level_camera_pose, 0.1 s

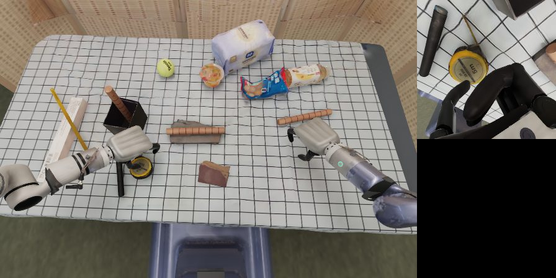R 270 653 224, -25 96 -10, -36 0 93, 45, tips -9 87 125, -20 125 145, -22 77 84, -37 81 73, -51 82 59. L -199 669 195, 22 95 -20, 73 -2 68, 53, tips -2 83 132, 15 130 149, 16 79 82, 31 83 70, 47 86 60. Camera 739, -1 93 36, 100 1 0
R568663306475596490464500593045t500500500i500500500m500500500r500500500l500500500 L450667299522595480573498568053t500500500i500500500m500500500r500500500l500500500

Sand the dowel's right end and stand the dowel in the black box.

R568663306475596490464500593050i500499500 L456668303530593480562496578049
